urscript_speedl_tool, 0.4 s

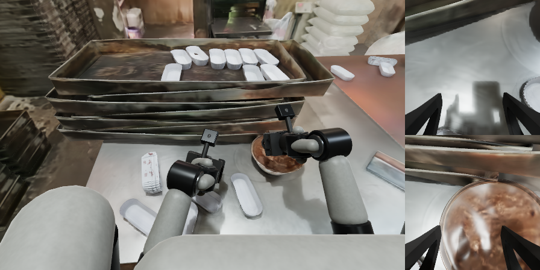R 227 480 443, -13 72 69, 99 2 17, 63. L 16 523 389, 23 71 67, 94 1 -34, 64. Base. Camera 606, -1 71 71, 100 1 0

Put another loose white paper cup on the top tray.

speedl(in_tool([-0.057, -0.013, -0.001, -0.05, -0.02, 0.06]), a=5) # right
rq_move(72) # right
speedl(in_tool([-0.051, 0.027, -0.027, -0.03, -0.01, 0.03]), a=5) # left
rq_move(71) # left
set_base([0.000, 0.000, 0.000])
